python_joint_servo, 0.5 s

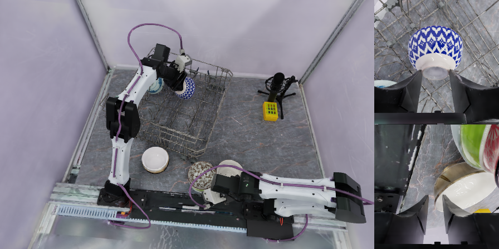R joints 81 65 37 -54 12 -36, 81 -156 60, 24 10 -97, 87 42 26, 26. L joints -13 128 122 -47 27 29, 520 118 159, 41 -56 -72, -79 -61 2, 49. Camera -161 27 940, 51 4 -86, 9 -100 1
right.servo_j([1.405, 1.140, 0.649, -0.943, 0.218, -0.621])
right.gripper.move(0.026)
left.servo_j([-0.234, 2.229, 2.129, -0.823, 0.467, 0.513])
left.gripper.move(0.049)

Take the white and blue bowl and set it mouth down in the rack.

right.servo_j([1.398, 1.131, 0.646, -0.935, 0.213, -0.628])
left.servo_j([-0.238, 2.280, 2.134, -0.815, 0.429, 0.536])
left.gripper.move(0.007)
